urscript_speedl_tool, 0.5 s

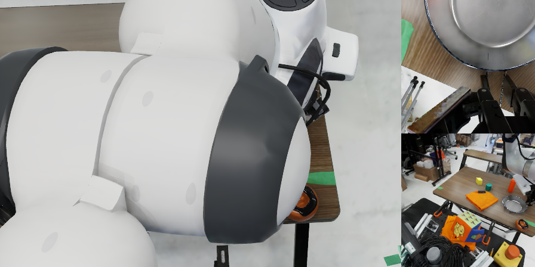R 159 899 530, 17 98 11, -55 0 83, 23. Camera 930, 0 88 47, 100 0 0

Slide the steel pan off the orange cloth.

speedl(in_tool([-0.001, -0.008, 0.006, 0.02, 0.00, 0.08]), a=5)
rq_move(255)
